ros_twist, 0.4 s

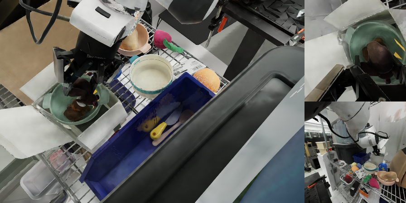R 917 -69 161, 59 -9 -80, -78 18 -60, 47. Camera 938 208 546, -28 -35 -89, -76 65 -1

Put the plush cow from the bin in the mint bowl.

twist: {linear: {x: 0.001, y: 0.001, z: -0.001}, angular: {x: 0.01, y: 0.00, z: 0.00}}
gripper: {position: 0.007}
